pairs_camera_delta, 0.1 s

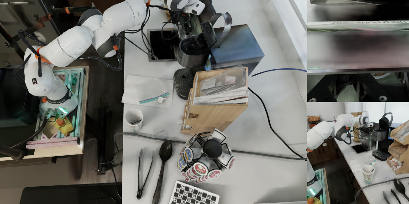R 205 -439 1205, 14 40 91, -17 -89 42, 49. Camera 1002, 0 -45 -89

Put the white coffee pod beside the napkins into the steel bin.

position x=+5 y=+5 z=+14 rotation rx=-1.2 ry=+0.8 rz=-1.0 grip=-40
